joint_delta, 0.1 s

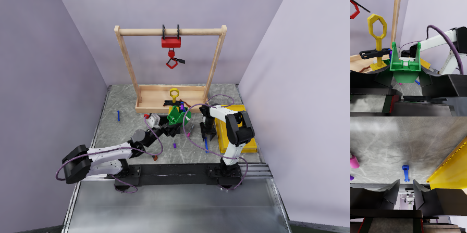R joints 16 104 61 -60 -3 16, 206 -220 42, -21 0 -98, 1 -100 -1, 41. L joints -61 62 24 53 -10 -14, 203 -4 304, 63 -73 27, -78 -57 26, 70. Camera -184 0 968, 53 -1 -85, -1 -100 0

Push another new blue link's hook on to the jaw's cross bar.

R501528488536500496501 L500500500500500500458
